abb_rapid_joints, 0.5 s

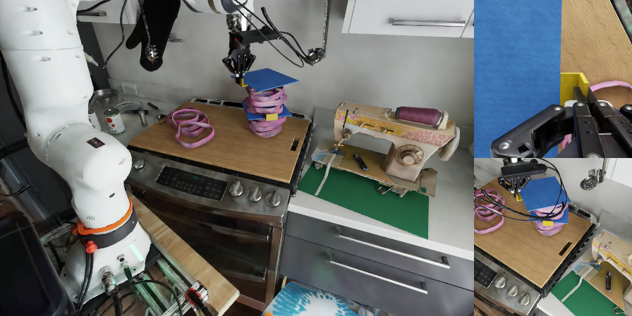R joints 9 6 -1 -104 2 111 -70, 589 93 349, 0 2 -100, -97 24 0, 5. Camera -78 -518 646, 59 56 -59, 68 -73 -2
MoveAbsJ [9.2,5.7,-1.3,-104.1,2.3,111.4,-69.9], vmax, fine, tool0;
g_MoveTo 4.8;

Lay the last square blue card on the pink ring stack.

MoveAbsJ [11.4,18.8,-0.9,-87.4,1.5,106.5,-62.7], vmax, fine, tool0;
g_MoveTo 0.0;
